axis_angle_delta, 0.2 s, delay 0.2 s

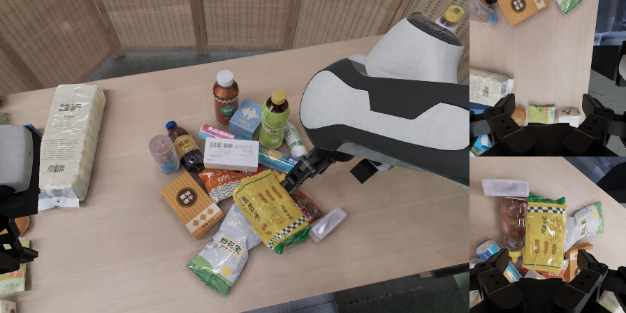R 363 -182 188, -10 33 -94, -41 85 34, 85. L 332 252 324, 1 2 -100, -100 -1 -1, 85. Camera 150 -1 770, 44 -9 -89, -21 -98 0

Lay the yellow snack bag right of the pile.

right position: 0.2 1.4 -4.0; rotation: 0.14 0.30 -0.94 8.3
